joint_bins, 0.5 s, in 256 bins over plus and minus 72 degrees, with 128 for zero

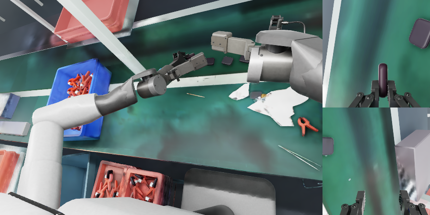R joints 122 47 -130 -112 56 50 -8, 559 -219 210, 79 -2 -62, 61 -16 78, 44. L joints -80 31 104 -91 -43 47 13, 603 72 83, 78 -14 -60, -62 -23 -75, 11. Camera 154 -202 710, 31 47 -83, 16 -88 -44

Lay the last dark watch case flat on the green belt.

128 128 128 128 128 128 128 154 126 121 145 140 141 114 118 0
